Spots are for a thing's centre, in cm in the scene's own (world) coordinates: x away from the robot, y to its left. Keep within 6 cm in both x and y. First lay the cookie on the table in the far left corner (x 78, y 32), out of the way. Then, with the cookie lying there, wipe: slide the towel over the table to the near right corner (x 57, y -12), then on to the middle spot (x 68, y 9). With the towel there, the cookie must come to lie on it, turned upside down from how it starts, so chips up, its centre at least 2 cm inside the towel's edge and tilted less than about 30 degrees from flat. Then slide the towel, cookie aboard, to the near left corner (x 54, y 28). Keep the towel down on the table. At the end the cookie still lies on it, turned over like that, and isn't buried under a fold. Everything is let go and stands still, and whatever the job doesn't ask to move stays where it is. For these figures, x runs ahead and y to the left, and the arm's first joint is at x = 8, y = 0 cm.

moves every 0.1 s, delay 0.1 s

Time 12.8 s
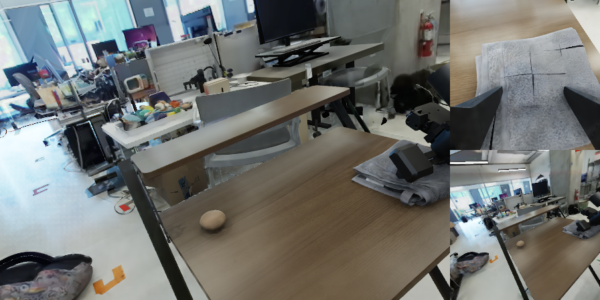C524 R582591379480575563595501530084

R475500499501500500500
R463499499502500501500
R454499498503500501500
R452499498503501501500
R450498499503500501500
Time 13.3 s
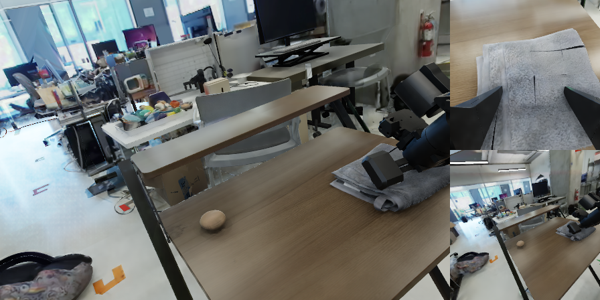C524 R567591378480573565596500529084

R450499499503500501500
R450498499503500501500
R450498498503501501500
R454498499
R457498499502500501500
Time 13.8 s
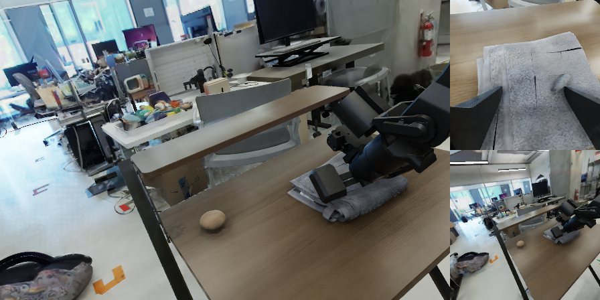C524 R543591377480570569596499529084

R469498500
R480498501502500501500
R491499500
R497498500
hold
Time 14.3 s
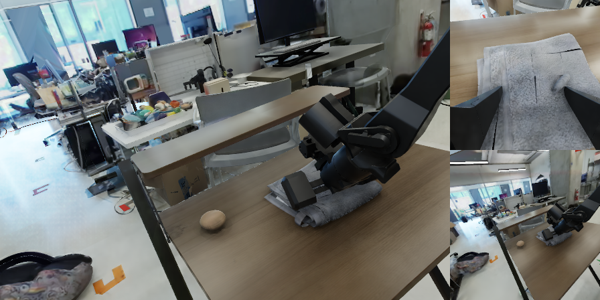C524 R532591377480568570596498529084

hold
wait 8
R500495500
R500489499502500501500
R498479498504499501500
R494471496506497502500
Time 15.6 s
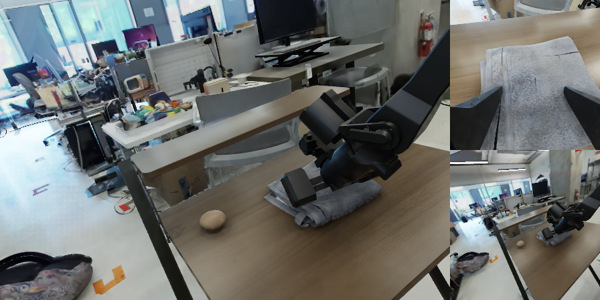C524 R532588377479568571596499530084

R478475491508491503500
R464483488510486503500
R451491483511481504500
R444495482511479506500
R441497481511478507500
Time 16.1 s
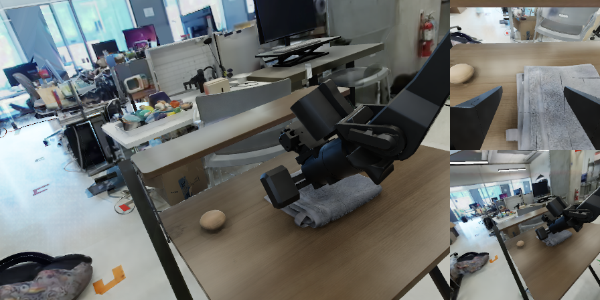C524 R515580372459554573587500549084

R442498481511478507500
R445497483510479508500
R447497483508480508500
R463498488505485506500
R477498493504491504500
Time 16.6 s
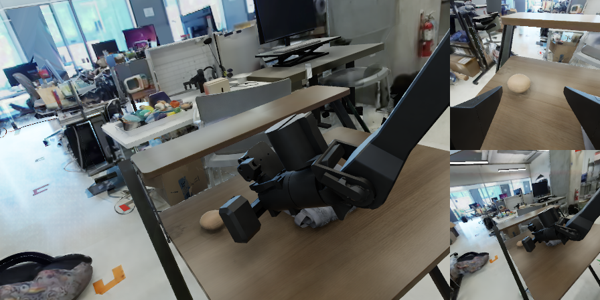C524 R488579363428537559564501577084

R490499498502496502500
R496499500
hold
hold
hold
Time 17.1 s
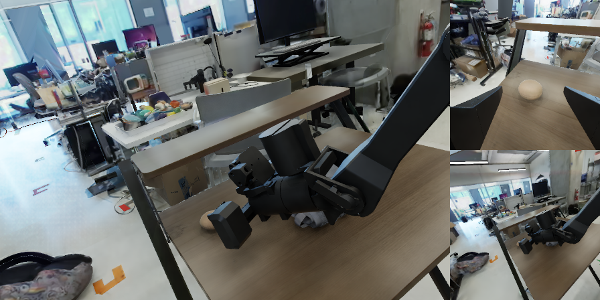C524 R483579362424533555559501581084

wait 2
R497504503
R493508504501500501500
R487515510503500503500
R482521514504500504500
R481520515504500504500
R482518513503500504500
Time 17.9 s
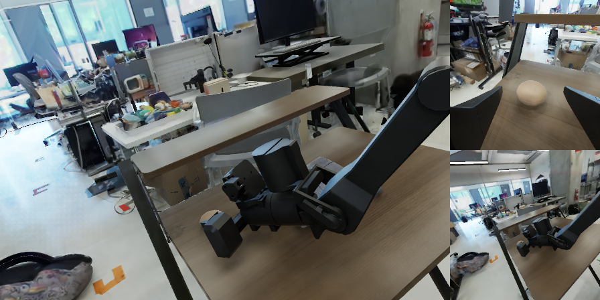C524 R478586366422528556559500581084

R488512509502500503500
R493508505
R497503503
R498500501
hold
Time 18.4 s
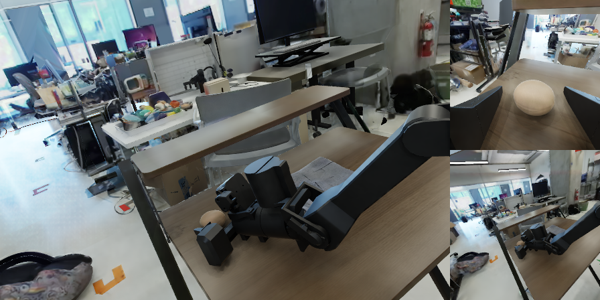C524 R473591369422525557559500581084

hold
hold
hold
R500500500500500501460
R501500501501500500460
R500500500501500500460
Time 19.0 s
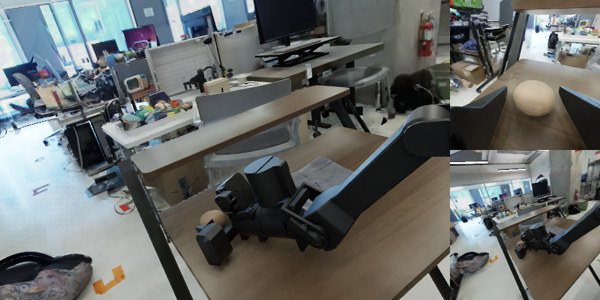C524 R473591369422524557559500581060

R500500500500500500481
R500500500500500500492
R500500500500500500493
R501501501500500500493
R500500500
R500494498498501501490
R502489497495501502490
R508480498487504507490
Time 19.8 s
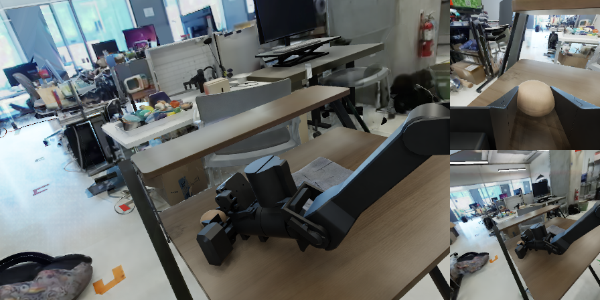C524 R473590369422525557559501580038

R513473498481507511504
R521473501471511518500
R527476504464515524500
R533481507460518528500
R533483506459519529500
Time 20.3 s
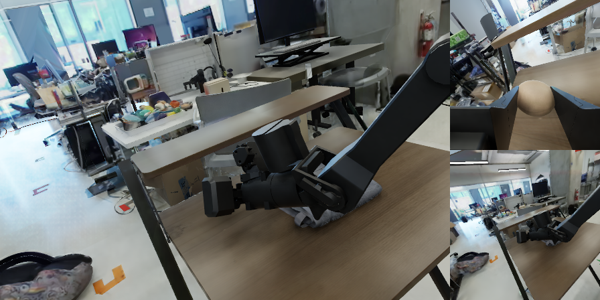C524 R481577369426529561566551556038

R532482506459520531500
R533482507460521531500
R535486506461522532500
R536491506462522533500
R539499505464523534500
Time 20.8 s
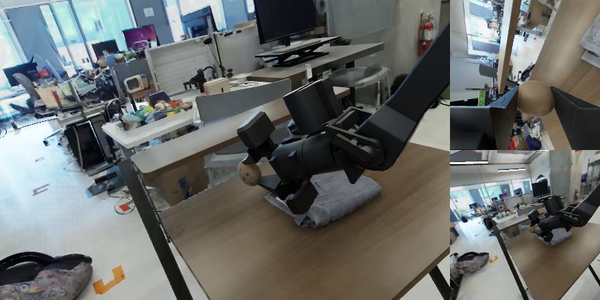C524 R497566373435536567532593482038

R541505505465524535500
R542508504466524536500
R542508504467525538500
R541508504468525538500
R541508504469524538500
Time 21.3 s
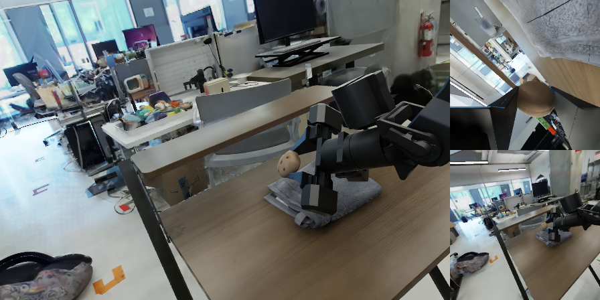C524 R518566377443539573459563434038

R534512505473521534500
R526517504478518530500
R514521503487511520500
R505523502493505512500
R501516502498502504500
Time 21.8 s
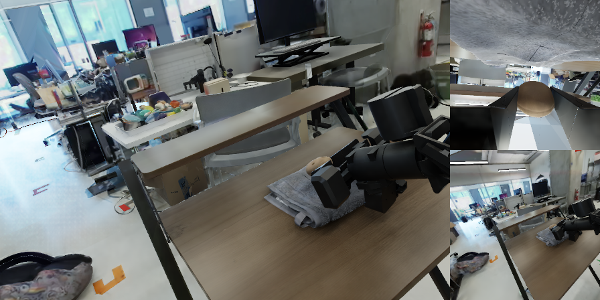C524 R533574380448540576420509441038

R499508500
R500503500500500500540
R500501500500500501540
R501500501500500500537
R500500500500500500515
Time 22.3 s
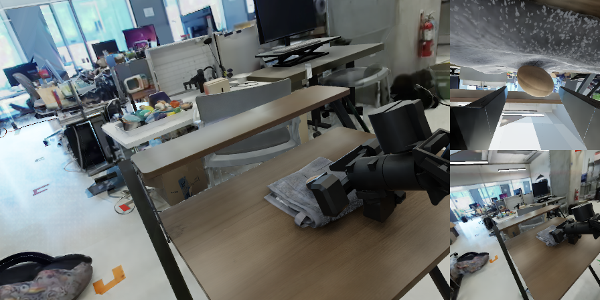C524 R533577380448539576419507442077

hold
hold
hold
hold
hold
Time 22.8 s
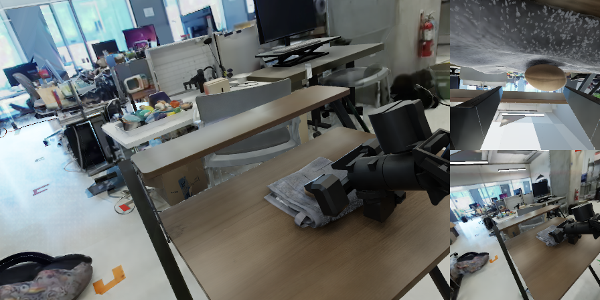C524 R533577380448539576419507442084

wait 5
R499501501497500498500
R498502501494500496500
R496505501489499492500
R495508502484499489500
R493507502481499487500
R493508502480499486500
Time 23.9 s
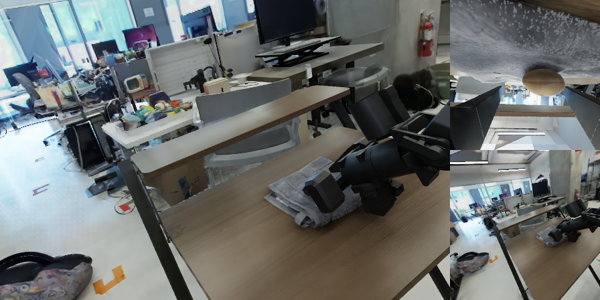C524 R532581381454558567420506440084

R495511501482499486500
R496513500483500487500
R496513494487499490500
R494510490490498493500
R488506478495495496500
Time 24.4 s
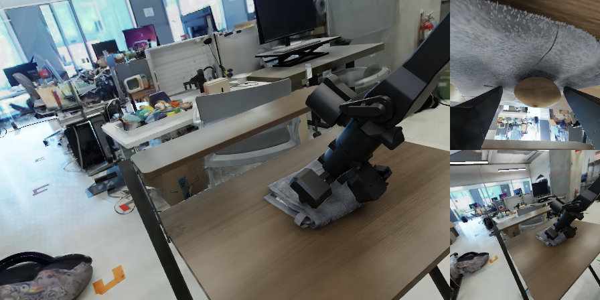C524 R529587380468583545423505436084

R483503468498493498500
R480504458499491499500
R478502457500490500500
R478502455500490500500
R478502455499490499500
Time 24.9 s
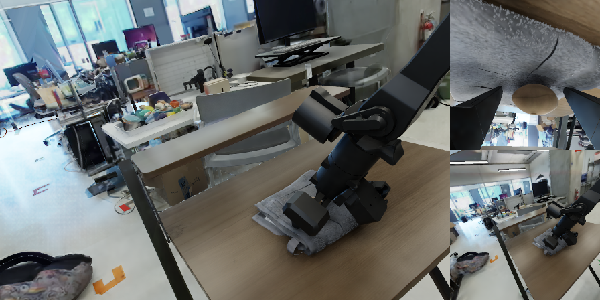C524 R520588363464585539432505427084

R477502454499490499500
R478502455500490499500
R478502454500490500500
R478501455499490500500
R481501461499491499500
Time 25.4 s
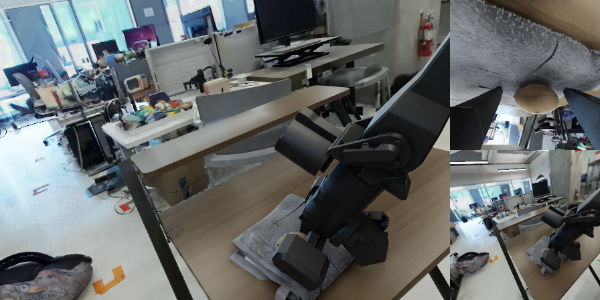C524 R508588340458585532446506416084

R484501468500493499500
R490502479500496500500
R495501489500498500500
R498495496
R500489498499499499500
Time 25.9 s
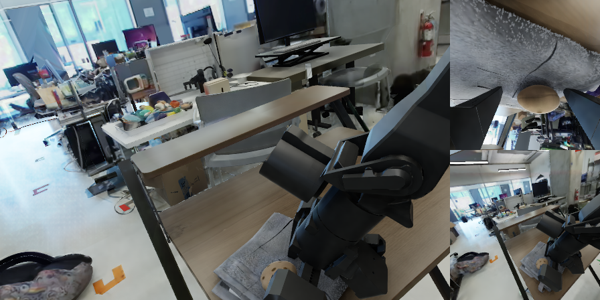C524 R502588329456585528454505412084

R502475499498500497500
R503463498498500496500
R510458495497500494500
R517458491496500493500
R515469491496500494500
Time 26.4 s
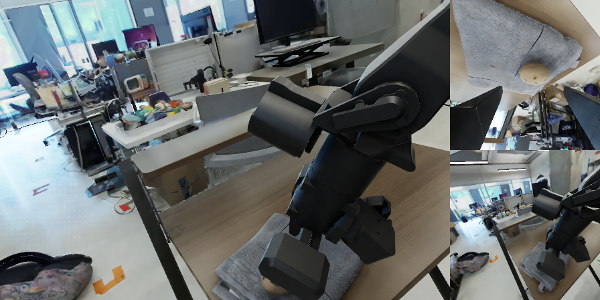C524 R505574327462589524454505411084

R510479494498500496500
R505491497
R501497500
hold
hold
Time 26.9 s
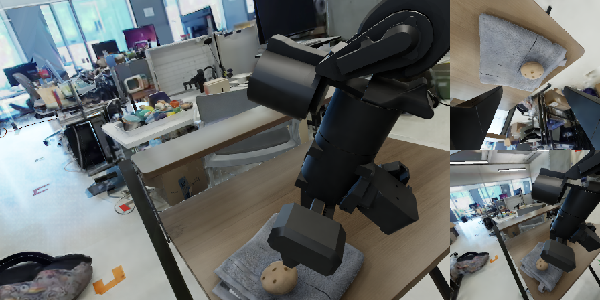C524 R508566325467592522454504411084

hold
hold
hold
hold
hold
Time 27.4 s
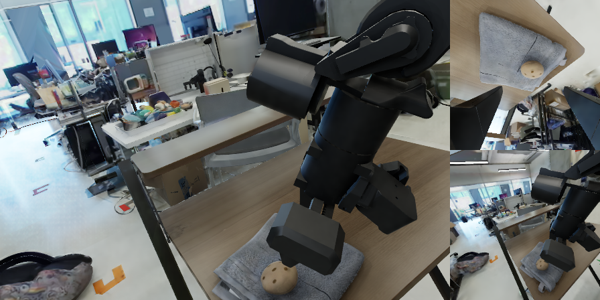C524 R508566325466592522454504411084

hold
hold
hold
hold
hold
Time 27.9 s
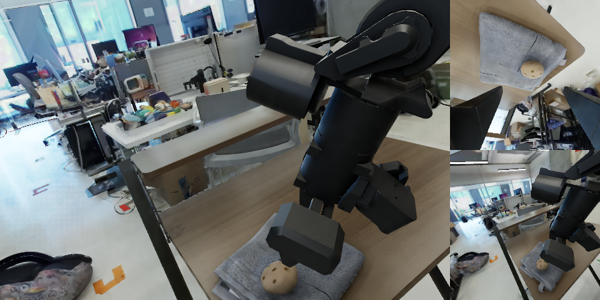C524 R508566325466592522454504411084

hold
hold
hold
hold
hold
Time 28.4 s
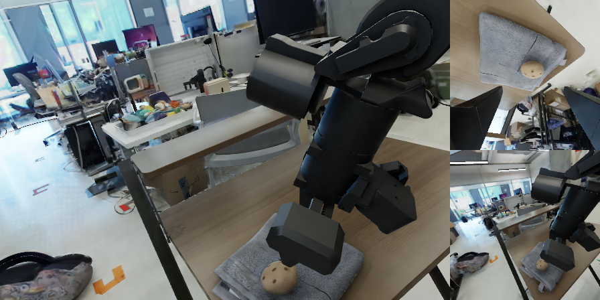C524 R508566325466592522454504411084

done
